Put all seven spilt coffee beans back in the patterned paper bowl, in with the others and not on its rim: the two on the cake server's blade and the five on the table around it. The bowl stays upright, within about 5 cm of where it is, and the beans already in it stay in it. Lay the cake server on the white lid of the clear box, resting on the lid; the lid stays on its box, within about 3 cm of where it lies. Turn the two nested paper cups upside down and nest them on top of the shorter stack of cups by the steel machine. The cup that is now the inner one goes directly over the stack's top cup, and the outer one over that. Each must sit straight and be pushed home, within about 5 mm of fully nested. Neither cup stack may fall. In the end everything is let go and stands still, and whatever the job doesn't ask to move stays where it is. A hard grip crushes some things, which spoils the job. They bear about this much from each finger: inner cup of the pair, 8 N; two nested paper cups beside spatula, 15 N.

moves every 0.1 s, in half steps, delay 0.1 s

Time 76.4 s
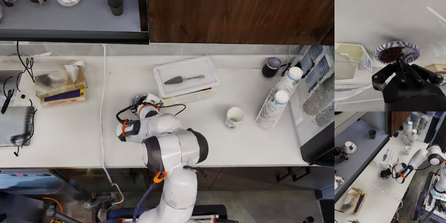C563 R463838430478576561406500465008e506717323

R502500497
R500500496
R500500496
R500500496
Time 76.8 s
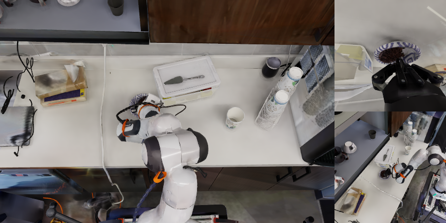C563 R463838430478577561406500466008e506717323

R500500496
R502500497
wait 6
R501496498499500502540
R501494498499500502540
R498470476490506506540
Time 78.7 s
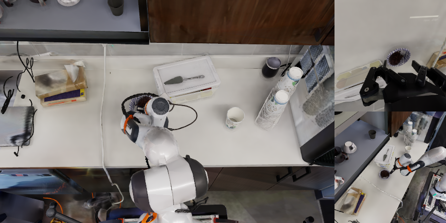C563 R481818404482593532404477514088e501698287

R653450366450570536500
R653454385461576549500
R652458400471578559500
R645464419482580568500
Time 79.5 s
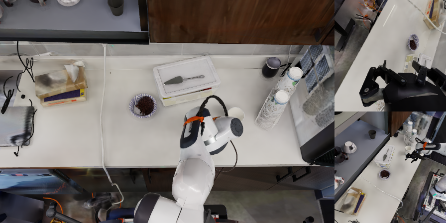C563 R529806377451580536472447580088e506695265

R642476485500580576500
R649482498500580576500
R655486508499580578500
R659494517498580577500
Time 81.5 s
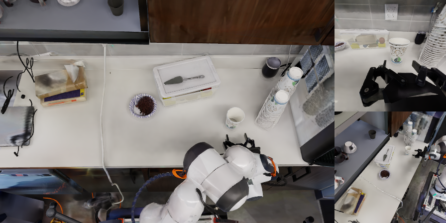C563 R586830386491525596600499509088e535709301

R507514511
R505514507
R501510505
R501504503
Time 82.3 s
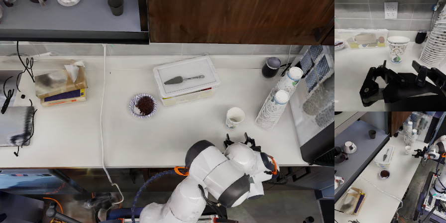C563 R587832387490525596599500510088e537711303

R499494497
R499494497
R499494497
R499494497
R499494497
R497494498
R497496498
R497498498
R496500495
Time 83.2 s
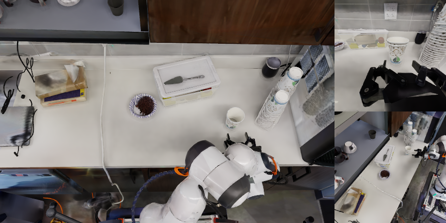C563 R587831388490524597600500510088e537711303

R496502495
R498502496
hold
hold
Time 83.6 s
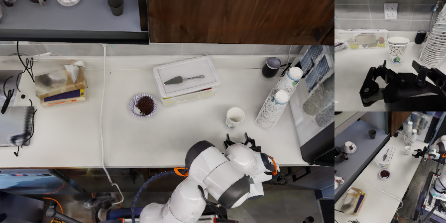C563 R587832387490524597600500510088e537711303

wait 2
R500504512
R501508526
R501510538
R504514549
R508522555
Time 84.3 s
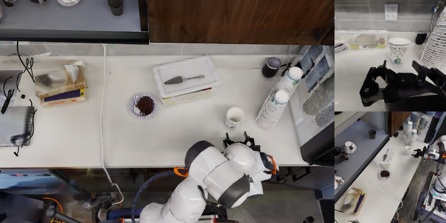C563 R586831389490523597599500510088e536711303

R508530558
R506536561
R505540563
R505542563
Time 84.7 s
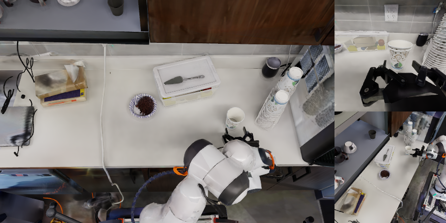C563 R585831396490522597599500510088e536712305

R507542564
R508542562
R507540560
R507538552
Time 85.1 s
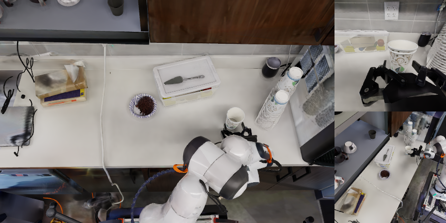C563 R584833403490522597599499510088e536715309

R507536543
R509532533
R509530524
R511528518
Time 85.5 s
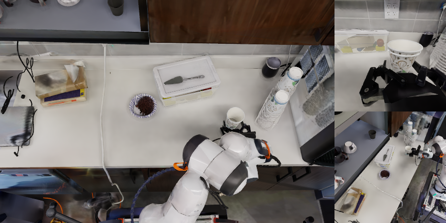C563 R584834407490523597599499511088e537717312

R510526515
R506524513
R503518511
R503510506
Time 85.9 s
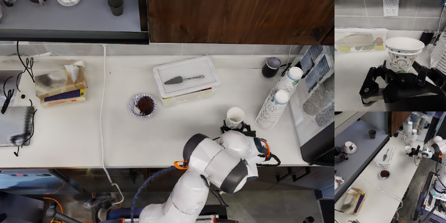C563 R585836409490524597600500510088e537718313

R503502502
R504496498
R503494495
R500494496
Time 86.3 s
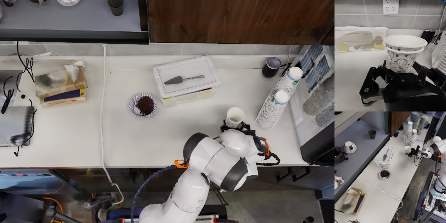C563 R586838409490525596600500510088e537719315

R498494496
R495494497
R495494497
R495494497
R498494496
R498494496
R498494496
R498496496
R496496495
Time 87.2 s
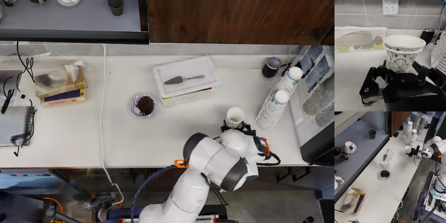C563 R586838409491525596600500510088e537719315

R498498496
hold
hold
hold
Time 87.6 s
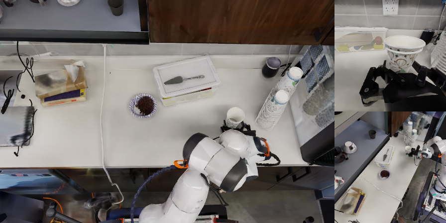C563 R585837409491525596600500510088e537719314

hold
R500500500502500501489
R500500500502500501489
R500500500502500501491
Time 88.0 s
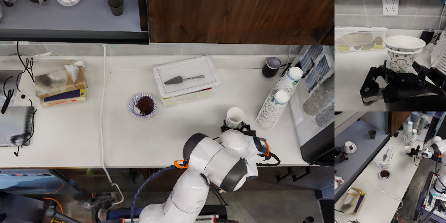C563 R585837409491525596600500510081e537719314

hold
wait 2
R500500500502500501495
R500500500500500500495
hold
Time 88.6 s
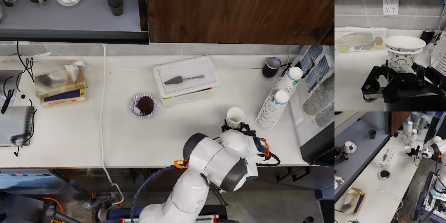C563 R585837409490524597600500510074e537719314

hold
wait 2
R502500501500500500505
R502502501500500500505
hold
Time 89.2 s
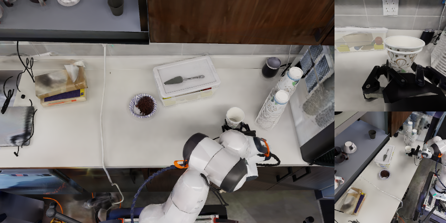C563 R585837409491524597600500510077e537719314

hold
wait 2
R499500502500500500495
R499500502500500500495
hold
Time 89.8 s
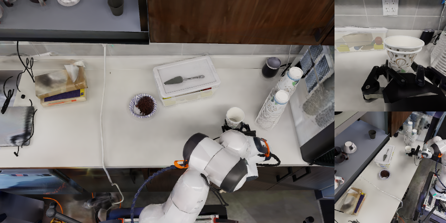C563 R585837409491524597600500510072e537719314

hold
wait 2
R499502502500500500505
R501502503500500500505
R502502501
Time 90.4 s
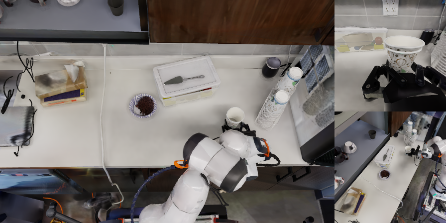C563 R585837409490524597600500510077e537719314

hold
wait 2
R502500501500500500494
R502502501500500500494
R502502501500500500495
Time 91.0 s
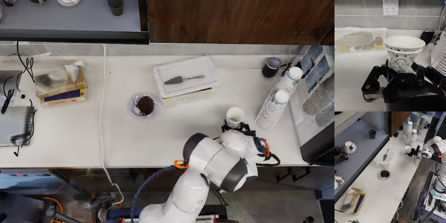C563 R585837409490524597600500510071e537719314

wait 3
R500482500
R501462498
R500438496
R500414493
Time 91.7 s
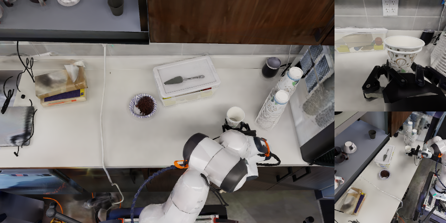C563 R586835410491523597600500510071e536717313

R495412488
R494418483
R487442479
R485466478
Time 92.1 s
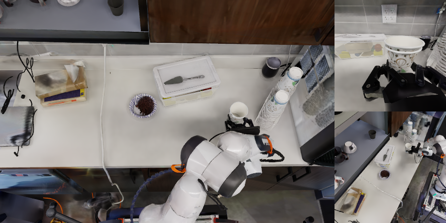C563 R587824411491522597600500509071e534714309

R482484478
R483494481
R485496482
R486494485
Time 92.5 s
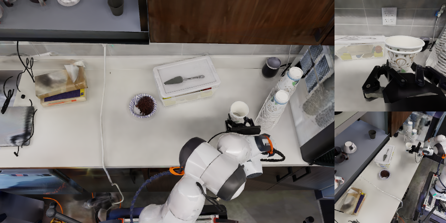C563 R587823410491523597600500509071e533712307

R489492487
R491490492
R493492496
R497498498
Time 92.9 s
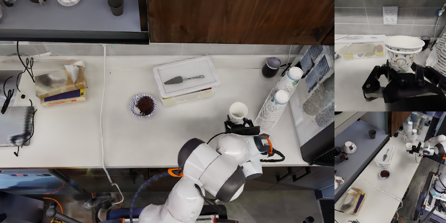C563 R585822408491524597600500510071e532710306

hold
R502504501
R503506502
R502504504
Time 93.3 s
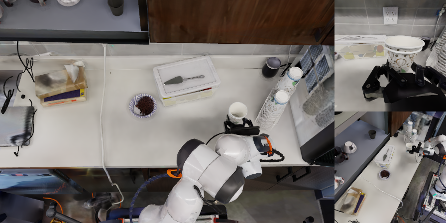C563 R585822408491524596600500510071e531710305

R502504504
R502504504
R502504504
R502504504
R502504504
R502504504
R502504504
R502504504
R502502504
R502500504
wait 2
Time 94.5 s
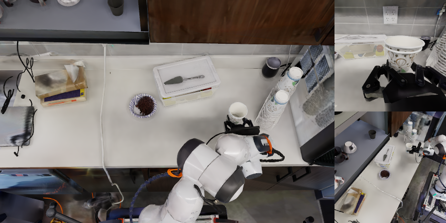C563 R585822408491525596600500510071e532710305

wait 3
R500470491505498491500
R500440479508496482500
R509400468512498451500
R513364457515498426500
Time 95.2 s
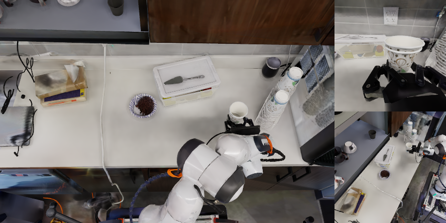C563 R586820408491524597599496511071e531709304

R514348448513502404500
R511346444512506394500
R507350444511508391500
R506358446510508390500
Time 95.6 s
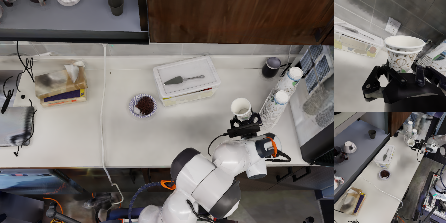C563 R592798404501518598584446509071e525702291

R507368447508510389500
R510374450506510388500
R513384457502512388500
R517392462499514389500
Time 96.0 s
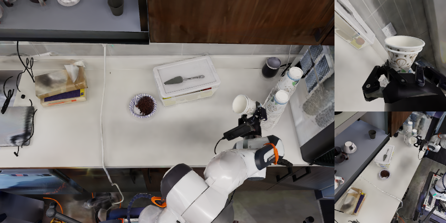C563 R595781401510511599550413504071e519697280

R521400468495516389500
R522408473493516388500
R524418482488520387500
R530424487486522388500
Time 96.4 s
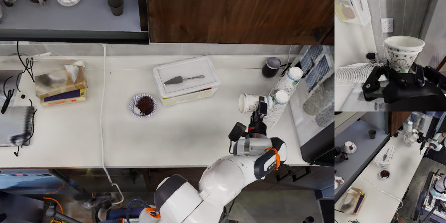C563 R600764398521501598490401503071e515696272

R535432495482526391500
R538438501479528391500
R541442505479530391500
R543444509477530390500
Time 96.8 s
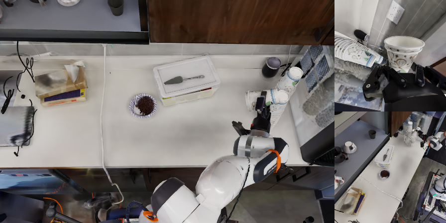C563 R604755399529494595446416512071e513696271

R545448510477530390500
R548450513477530390500
R559460522479530391500
R567472532480530394500
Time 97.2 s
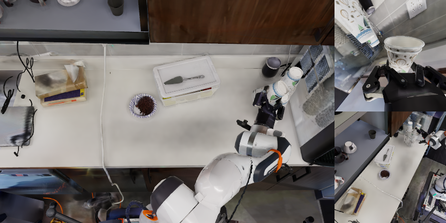C563 R610745400537484592412462529071e514696273

R576506541485524418500
R580536550487520442500
R574554552492514466500
R570560551496510479500
